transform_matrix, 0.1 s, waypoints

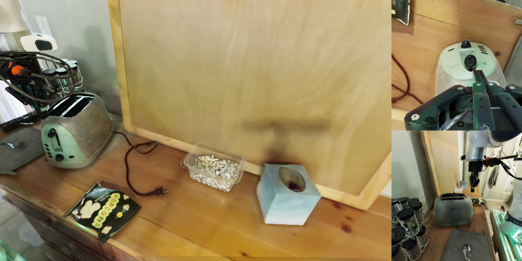R 312 33 221, 1 2 -100, -35 94 1, 0. Camera 65 -563 533, 74 35 -57, 46 -89 6
matrix: -0.937 -0.348 0.010 0.312 -0.348 0.937 0.017 0.033 -0.016 0.012 -1.000 0.221; gripper: 0.000

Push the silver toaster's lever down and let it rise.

matrix: -0.900 -0.430 0.070 0.300 -0.428 0.903 0.030 0.026 -0.076 -0.003 -0.997 0.212
